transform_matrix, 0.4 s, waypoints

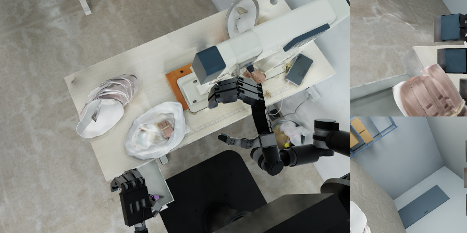R 294 -39 447, 26 92 -31, -96 20 -21, 80, tips -112 -54 138, -135 -143 137, -110 -163 136, -85 -182 129. L 280 310 33, 36 35 -87, 80 36 48, 33, tips -113 61 134, -117 120 117, -81 126 126, -54 139 121. Camera 164 165 1211, 26 -12 -96, -43 -90 0
right matrix: 0.134 -0.956 0.259 0.294 -0.347 0.199 0.916 -0.039 -0.928 -0.213 -0.305 0.447; gripper: 0.080; thumb: -0.112 -0.054 0.138; index: -0.135 -0.143 0.137; middle: -0.110 -0.163 0.136; ring: -0.085 -0.182 0.129
left matrix: -0.478 0.801 0.360 0.280 0.866 0.361 0.347 0.310 0.148 0.478 -0.866 0.033; gripper: 0.033; thumb: -0.113 0.061 0.134; index: -0.117 0.120 0.117; middle: -0.081 0.126 0.126; ring: -0.054 0.139 0.121

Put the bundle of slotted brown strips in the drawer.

right matrix: 0.127 -0.957 0.260 0.296 -0.348 0.203 0.915 -0.038 -0.929 -0.207 -0.308 0.444; gripper: 0.079; thumb: -0.112 -0.055 0.138; index: -0.136 -0.144 0.137; middle: -0.110 -0.164 0.136
left matrix: -0.470 0.806 0.360 0.279 0.868 0.348 0.354 0.312 0.160 0.478 -0.863 -0.015; gripper: 0.032
